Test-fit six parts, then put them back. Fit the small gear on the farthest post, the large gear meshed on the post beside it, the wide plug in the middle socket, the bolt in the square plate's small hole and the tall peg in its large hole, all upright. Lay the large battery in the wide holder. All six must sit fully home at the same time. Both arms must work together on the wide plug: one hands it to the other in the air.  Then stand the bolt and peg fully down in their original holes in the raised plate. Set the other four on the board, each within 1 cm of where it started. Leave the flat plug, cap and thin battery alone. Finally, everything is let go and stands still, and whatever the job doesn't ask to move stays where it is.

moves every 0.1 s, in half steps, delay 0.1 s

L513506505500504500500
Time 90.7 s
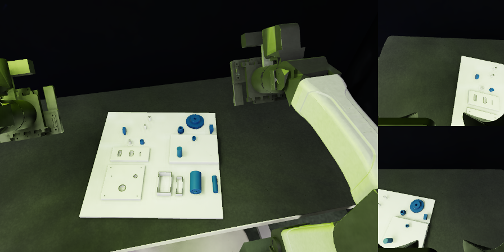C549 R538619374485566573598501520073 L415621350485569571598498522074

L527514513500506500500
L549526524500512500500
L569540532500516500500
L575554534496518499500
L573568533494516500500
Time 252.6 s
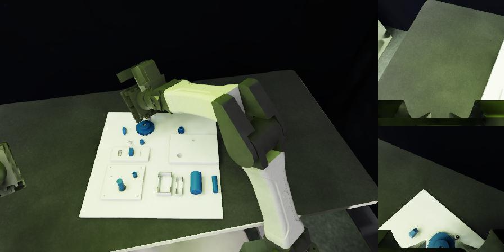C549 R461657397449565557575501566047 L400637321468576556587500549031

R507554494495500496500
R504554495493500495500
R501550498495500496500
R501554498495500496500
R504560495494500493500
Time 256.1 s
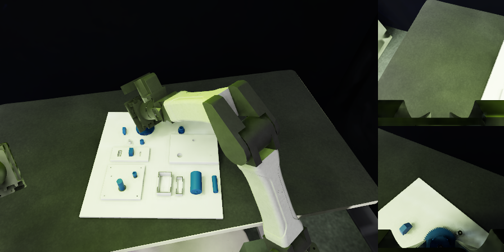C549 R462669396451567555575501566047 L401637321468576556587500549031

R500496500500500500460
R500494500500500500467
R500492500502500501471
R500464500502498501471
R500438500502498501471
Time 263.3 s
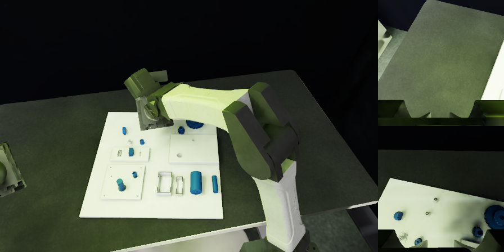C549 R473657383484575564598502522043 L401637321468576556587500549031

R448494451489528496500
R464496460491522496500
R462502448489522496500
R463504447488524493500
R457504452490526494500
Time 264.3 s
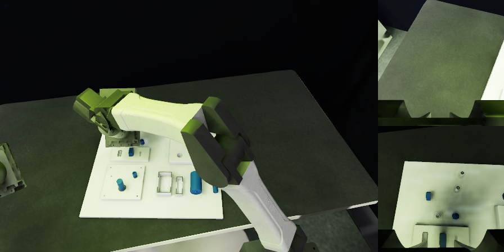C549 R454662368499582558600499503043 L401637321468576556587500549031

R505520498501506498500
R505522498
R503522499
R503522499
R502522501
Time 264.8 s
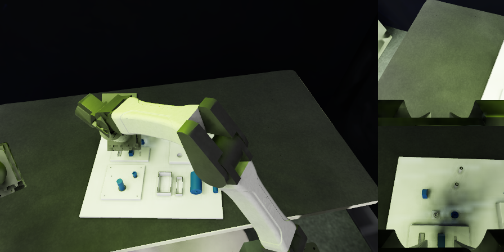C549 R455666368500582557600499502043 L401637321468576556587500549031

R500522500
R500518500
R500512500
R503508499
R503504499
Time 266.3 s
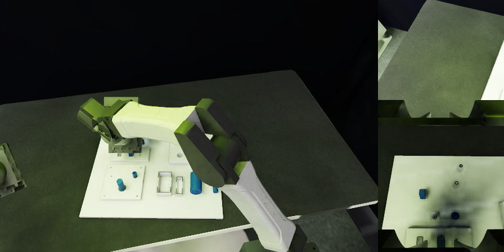C549 R455669368501581558600499500043 L401637321468576556587500549031

hold
hold
R503500499500500500460
R503500499500500500460
R500498500500500500471
R500492500500500500490
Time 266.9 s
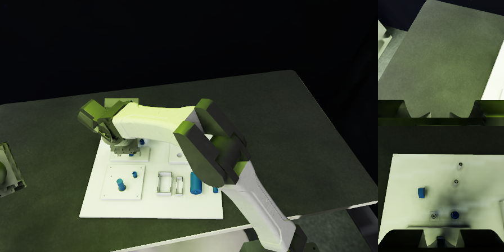C549 R455669368501581558600499499010 L401637321468576556587500549031

R500492500500500500491
R500490500500500500491
R500468500
R500446500
R500426500
R500414500
R502428501
R502444501
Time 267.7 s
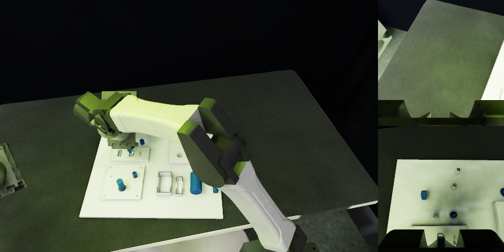C549 R455661368502582558600498499010 L401637321468576556587500549031

R517460507
R529462514
R552462527504498506491
R571460537508496507491
R574452547510496513491
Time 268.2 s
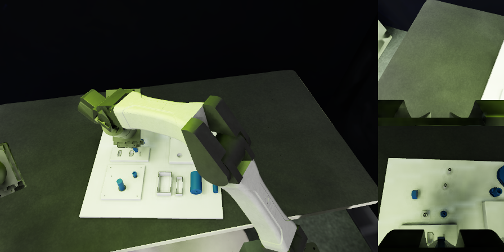C549 R465663369508583555600492498010 L401637321468576556587500549031

R538446541510494517491
R527446541512492520491
R531454540510490519491
R550462537509490516491
R542462536509490516491
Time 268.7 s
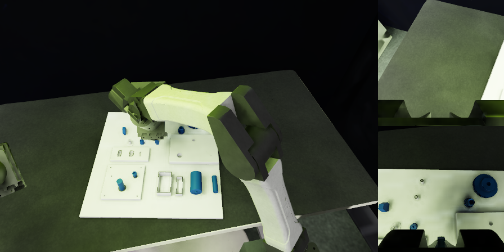C549 R479661375506583556600494498010 L401637321468576556587500549031

R544458541511492515491
R541456542511490515491
R552458542511488515491
R539460537509490514491
R545460539511490515491
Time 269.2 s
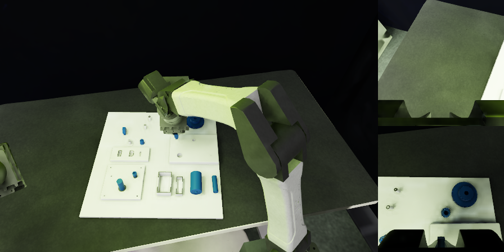C549 R494661381505583556600495498010 L401637321468576556587500549031

R544460541512488513491
R555462539512488513491
R543462537513490512491
R546460540513490512491
R546460542513488512491
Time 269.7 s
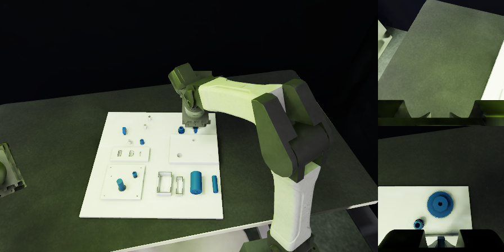C549 R507660386503582557600498498010 L401637321468576556587500549031

R556462544513486512491
R538462535513488512491
R529460531513490510491
R517456526513488510491
R505478519512488509491
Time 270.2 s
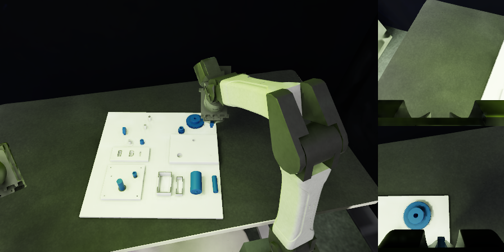C549 R518660391500582557600500500010 L401637321468576556587500549031

R501498513510490508491
R498508510507492505491
R492508510507494505491
R488506514507494505491
R488512513507494505491
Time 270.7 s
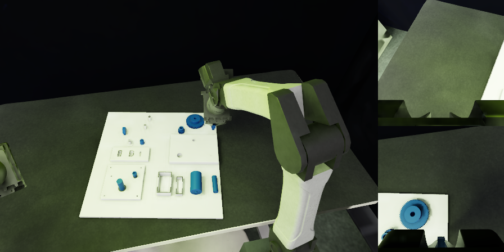C549 R519663391499582557600500502010 L401637321468576556587500549031

R490516509505494504491
R491512507503494503491
R490508509503496503491
R489506511505496504491
R489510511505496504491
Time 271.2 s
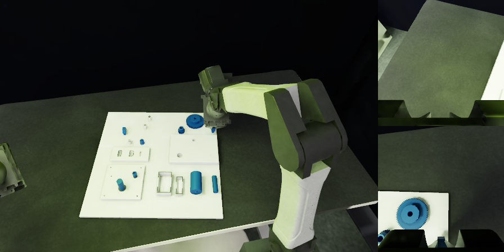C549 R519667391499582557600500502010 L401637321468576556587500549031

R490510509503496503491
R492506510503496503491
R492498510505496504491
R489494511505496504491
R490494509505496504491
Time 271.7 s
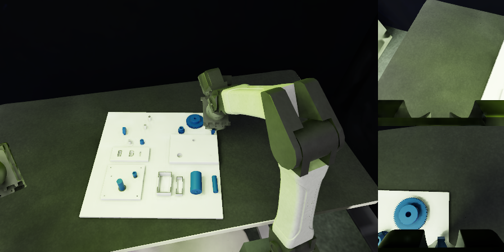C549 R519669391499583556600500502010 L401637321468576556587500549031

R492494510505496504491
R493494508505496504491
R493496506
R497496503
hold
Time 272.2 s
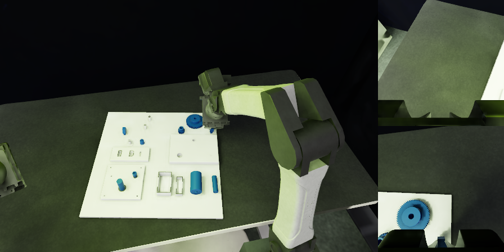C549 R518669392497582558600501504010 L401637321468576556587500549031

hold
hold
hold
R501492498500500500523
R501484496500500500523
R502466494500500500521
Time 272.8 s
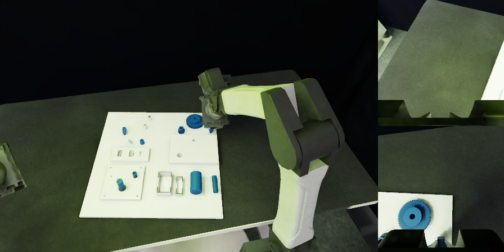C549 R518669392496581558600502505031 L401637321468576556587500549031

R501446492
R501430492
R498414495
R484426491504496501500
R474446479502490501500
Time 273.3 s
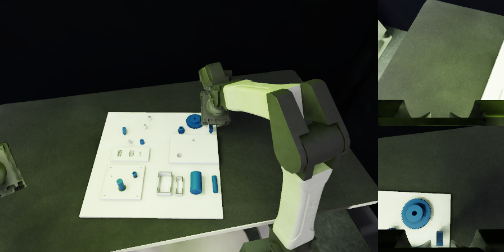C549 R518661391496582558600502505032 L401637321468576556587500549031

R455468461498480499500
R438478445496472499500
R431478440496468499500
R432480434496468499500
R436484434495468496500
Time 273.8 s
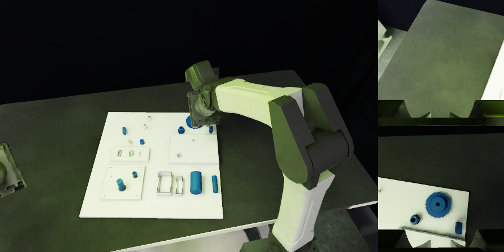C549 R506658383486582556598502521032 L401637321468576556587500549031

R437486432495466496500
R460488450495476496500
R460486450497476497500
R453486445497474497500
R443484438497468497500
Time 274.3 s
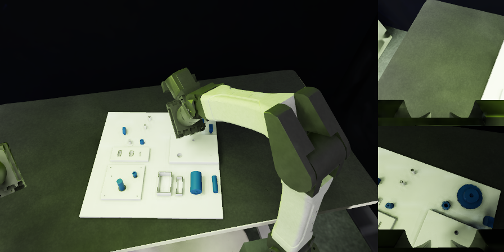C549 R495658374478583551592501538032 L401637321468576556587500549031

R433482430497464497500
R432480432496464499500
R435478437496466499500
R433474441498466499500
R428472443498466499500
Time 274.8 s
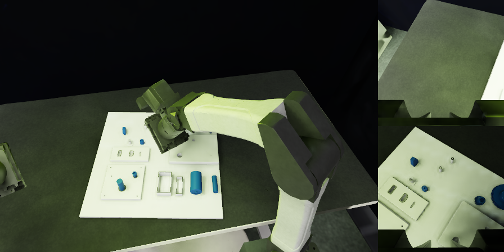C549 R483658362470585543582500557032 L401637321468576556587500549031

R425476444498464499500
R426484442497464497500
R429494441494464493500
R432498438494466493500
R434498439494464493500
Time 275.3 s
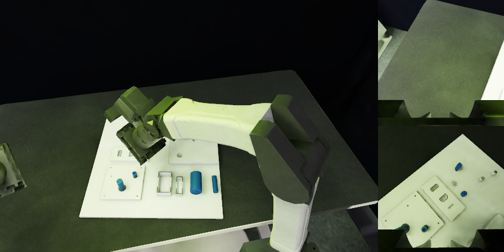C549 R466655350459585533564501577032 L401637321468576556587500549031

R435496437494464493500
R439494443494468493500
R449494454496472494500
R462496461496478494500
R482520475496486494500
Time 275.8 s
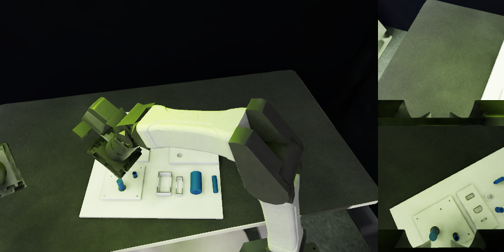C549 R453654340454586523547502588032 L401637321468576556587500549031

R493538486498492495500
R500546494498496495500
R500550496
R497546497
R494538498
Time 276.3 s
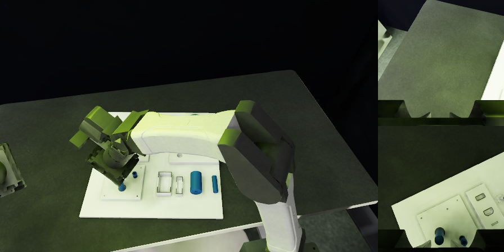C549 R453661338456587520544502590032 L401637321468576556587500549031

R492530499
R492524499
R493524497
R495526496
R497528497
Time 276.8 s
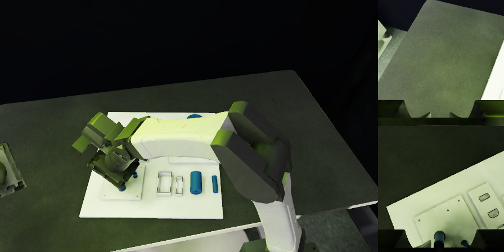C549 R453664339455587521544502590032 L401637321468576556587500549031

R497528497
R497522497
R497516497
R498512495
R498510495
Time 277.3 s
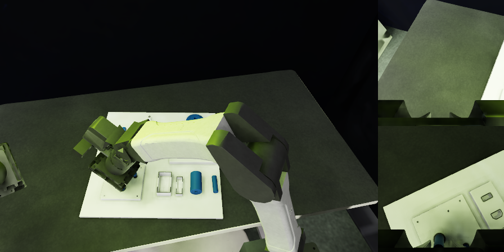C549 R453666339455587521544502590032 L401637321468576556587500549031

R500510496
R502508494
R501504496
hold
hold
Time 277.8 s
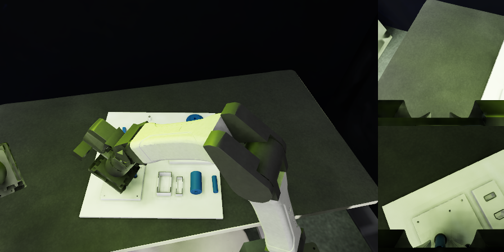C549 R453668338456587520544502590032 L401637321468576556587500549031

hold
R500496500499500502469
R500496500499500502469
R500494500500500500482
R499492502500502500487
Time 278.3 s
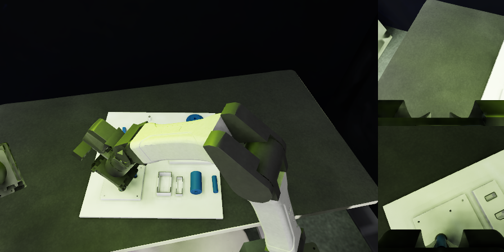C549 R453668338455587520544502590013 L401637321468576556587500549031

R499472502500502500487
R499452502500502500487
R499434502
R499420502
R502428501
R504438500
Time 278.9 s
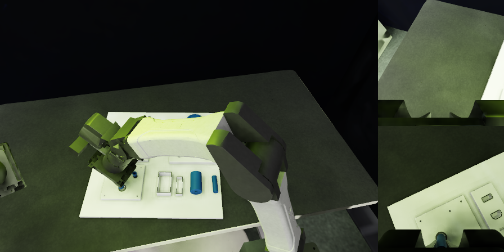C549 R452663338456588519544502590013 L401637321468576556587500549031

R517442505501504503490
R525438512501508503490
R545434529499514502490
R563434542499520502490
R572440550498524499490
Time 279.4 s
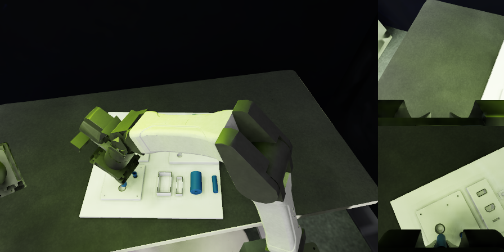C549 R457659340459589519547502588013 L401637321468576556587500549031

R581454550499526497490
R588470539496524494490
R594480535494524493490
R573482523494520493490
R571480526496520494490
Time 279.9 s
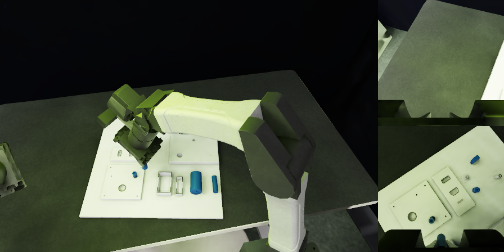C549 R472655350466591523560503580013 L401637321468576556587500549031

R573478527495520496490
R586478532496524494490
R571476526497520497490
R571480528498520495490
R569486526498518495490
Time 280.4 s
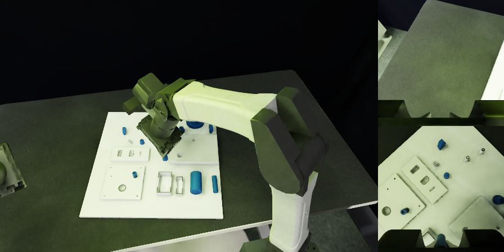C549 R484655357472593524570503571013 L401637321468576556587500549031

R572490524496518494490
R562488518498516495490
R550492516499512497490
R538498509501508498490
R528496505
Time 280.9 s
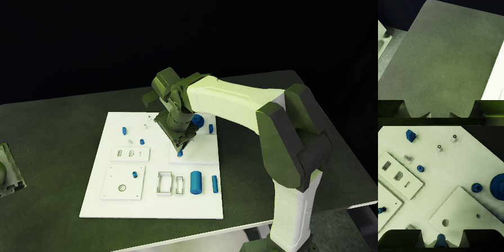C549 R494658360477595523576503564013 L401637321468576556587500549031

R513498510
R504496517506502502490
R497498518507502503490
R497502518506502502490
R498508516
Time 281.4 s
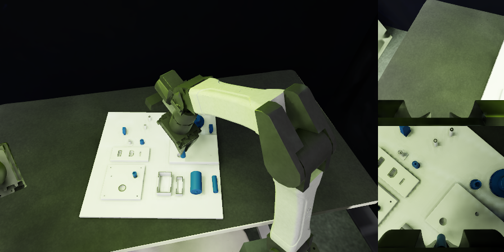C549 R494659361477595523577503564013 L401637321468576556587500549031

R500514515
R501516513
R502512512
R502508512
R504504512
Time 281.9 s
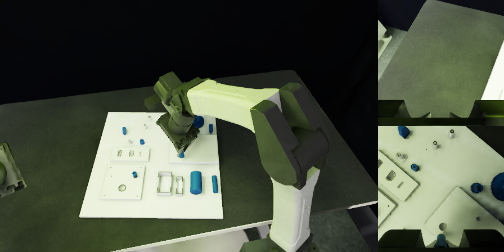C549 R494661362477594524577503564013 L401637321468576556587500549031

R504502510
R505502509
R505500509
R505500509
R506500507
R504500506
R503500503
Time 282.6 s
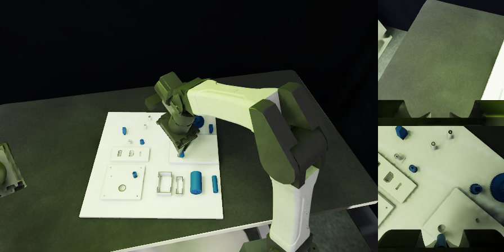C549 R494662363477594524577502563013 L401637321468576556587500549031

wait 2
R497506503
R495512507500498500490
R495512507
R495510507
R495506507
R495502507
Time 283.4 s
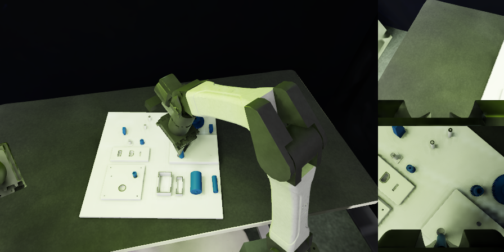C549 R493664364478595524577502564013 L401637321468576556587500549031

R496502505
R497502503
R496502505
R496504505
R496506505
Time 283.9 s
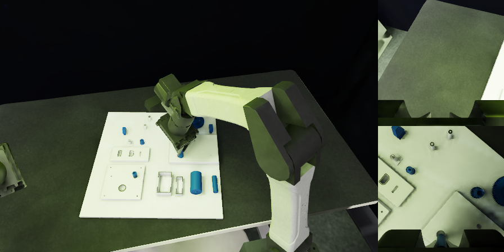C549 R493665365477594524577502564013 L401637321468576556587500549031

R496506505
R495508507
R495508507
R493508508
R493510508
R494508509
R495508507
R495508507
R495508507
R496508505
R499508502
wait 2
R503498497506500502490
R503498497512500507490
R504498495517500511490
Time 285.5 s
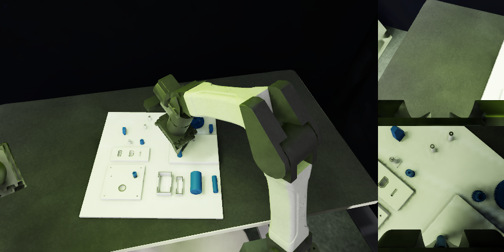C549 R492666366476594525577503564013 L400637321468576556587500549031

R505498493520500514490
R505500493518500514490
R504500495517500511490
R504502495512500507490
R504500495507500505490
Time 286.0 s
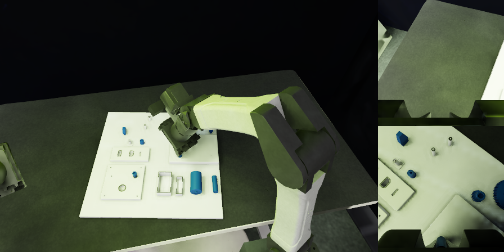C549 R492668365468588534576502565013 L400637321468576556587500549031

R504500495
R504502495
R504502495
R504502495
R504502495
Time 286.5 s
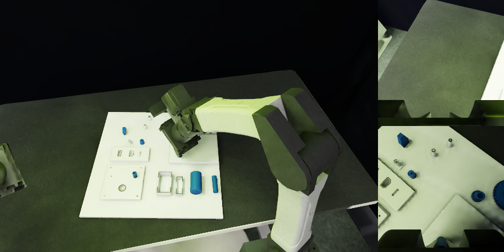C549 R492668365468588535576502565013 L400637321468576556587500549031

R504502495
R504502495
R504502495
R504502495
R504502495
R507486492502500501516
R511468489502500501516
R520450478502500501516
R529432466
R532420459
R535420456
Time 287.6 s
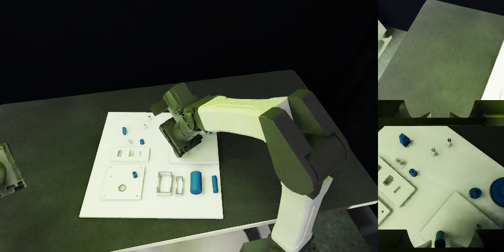C549 R494662363467587536576502565029 L400637321468576556587500549031

R517440457501496498500
R499458459497494497500
R465474458497488497500
R436472460499482497500
R417472465502480501500
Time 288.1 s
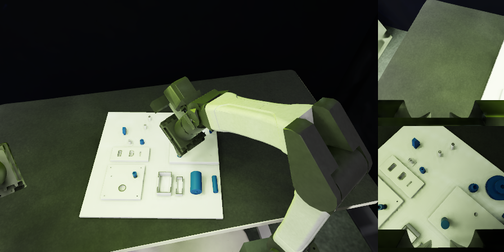C549 R492656358466587535572501569029 L400637321468576556587500549031

R416480467502482501500
R421484466500484500500
R420484468500484500500
R441480476500490500500
R441482474502488501500
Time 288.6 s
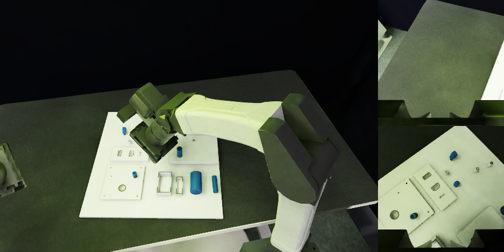C549 R474656352461587530561501579029 L400637321468576556587500549031

R438486473500488500500
R431488473500486500500
R438498471500488500500
R455504473500490500500
R477514482
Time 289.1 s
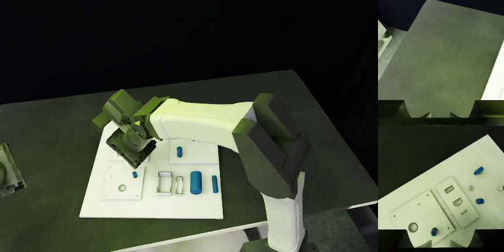C549 R462658348459587526553500585029 L400637321468576556587500549031

R487518495
R490508498
R493512497
R496518494
R499522493
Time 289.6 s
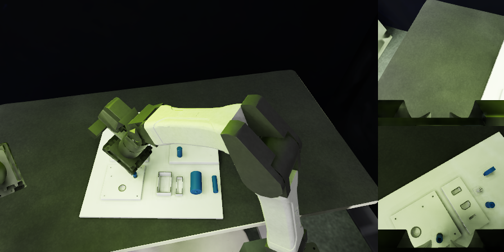C549 R460663348458587526553500585029 L400637321468576556587500549031

R501520492
R500514494
R498510495
R498510495
R499512493
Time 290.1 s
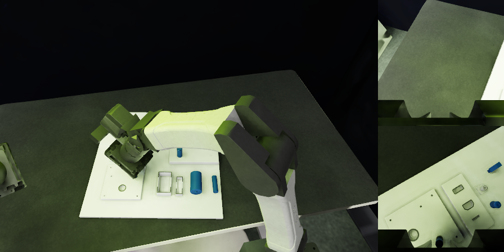C549 R461667348458587526553500585029 L400637321468576556587500549031

R500508494
R500502494
R499496493
R499494493
R501494492
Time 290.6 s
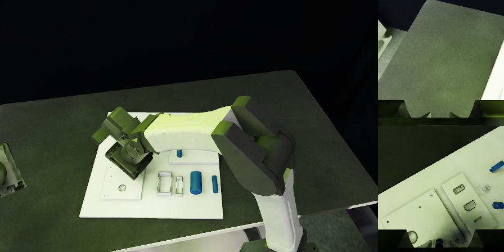C549 R460669348458587526553500585029 L400637321468576556587500549031

R502496494
R502494494
R500490496
R497490497
R498490499
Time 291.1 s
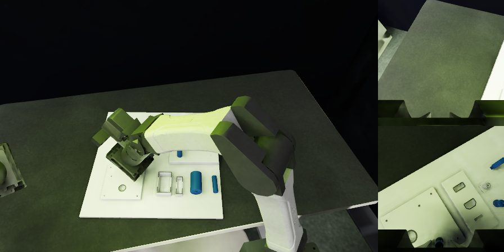C549 R461670347459587526553500585029 L400637321468576556587500549031

R498490499
R499490502
R500490500
R500490500
R500494500
hold
